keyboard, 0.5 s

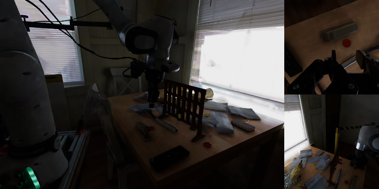R 39 241 614, -10 98 18, -9 -19 98, 45. Camera 422, 0 31 95, 100 0 0

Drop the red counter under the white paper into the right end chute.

> a12 f31 w7 i2 e13 j14
